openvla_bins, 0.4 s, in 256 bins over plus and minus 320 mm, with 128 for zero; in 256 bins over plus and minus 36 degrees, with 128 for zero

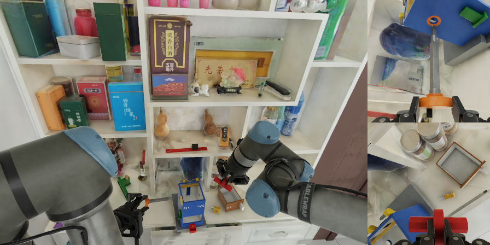R 164 227 776, -20 65 73, 81 53 -25, 13. L -158 326 800, 42 -3 91, 7 100 0, 42. Camera 817, 3 -87 -50

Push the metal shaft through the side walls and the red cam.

107 128 130 137 88 76 1 128 128 128 128 128 128 7
